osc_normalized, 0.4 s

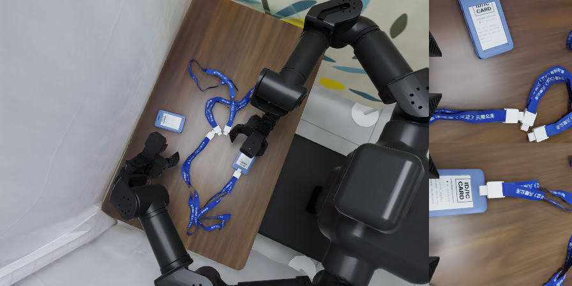R 311 -30 74, 6 37 -93, 99 -16 0, 82. L 543 103 106, -7 -39 -92, -99 17 0, 40. Camera 364 99 1110, 5 -9 -99, -90 -43 0

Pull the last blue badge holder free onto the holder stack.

[-0.107, 0.007, -0.009, -0.005, -0.003, 0.075, -0.52, 0.000, 0.000, 0.000, 0.000, 0.000, 0.000, 0.24]
